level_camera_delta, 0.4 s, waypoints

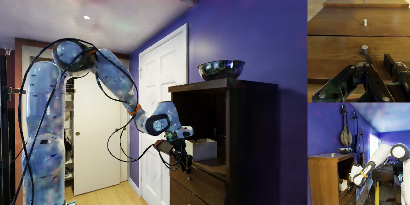R 155 324 717, 31 95 10, -47 6 88, 25. Camera 513, 0 0 100, 100 -1 0

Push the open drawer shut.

R457475475501500499525
